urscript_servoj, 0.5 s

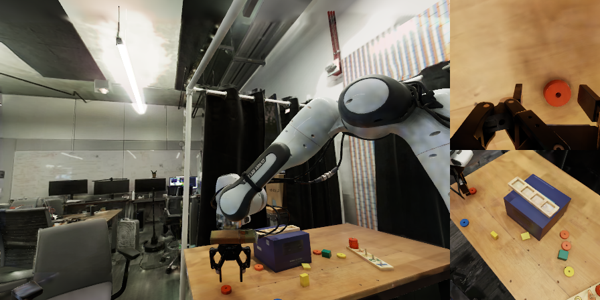R joints 7 17 18 -118 -7 135 54, 535 247 50, 0 2 -100, 42 91 1, 60. Camera -67 520 395, 90 -41 14, -41 -91 -4
servoj([0.1192, 0.2946, 0.3208, -2.0644, -0.1306, 2.3496, 0.9378])
rq_move(72)

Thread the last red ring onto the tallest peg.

servoj([0.1354, 0.3568, 0.3059, -1.9926, -0.1681, 2.3342, 0.9863])
